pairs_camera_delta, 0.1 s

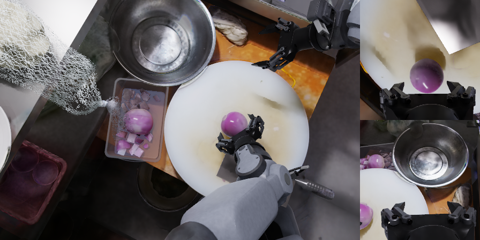R 200 -185 845, -57 -1 82, 25 -96 16, 88. L 151 12 892, -4 -37 93, -80 56 19, 89. Camera 1012, 0 -16 -99

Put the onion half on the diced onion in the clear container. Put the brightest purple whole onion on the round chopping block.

R: position x=+1 y=+0 z=+1 rotation rx=+0.2 ry=+0.4 rz=-0.2 grip=+1 | L: position x=+2 y=+5 z=-29 rotation rx=+0.0 ry=+0.2 rz=+0.2 grip=+1
